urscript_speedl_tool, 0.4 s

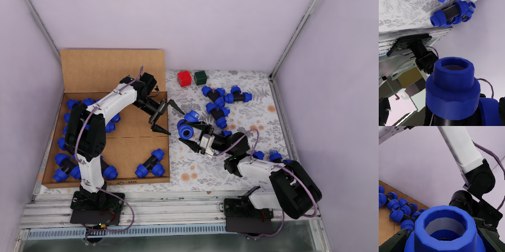R 36 715 385, -96 -20 21, 29 -66 69, 56. L -1 776 457, 84 40 -36, 53 -53 66, 93. Camera 989, 6 87 50, 100 -7 0

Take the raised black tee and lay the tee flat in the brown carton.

speedl(in_tool([0.000, 0.000, 0.000, 0.00, 0.00, 0.00]), a=5) # right
rq_move(145) # right
speedl(in_tool([0.001, 0.002, 0.046, 0.00, 0.00, 0.01]), a=5) # left
rq_move(1) # left
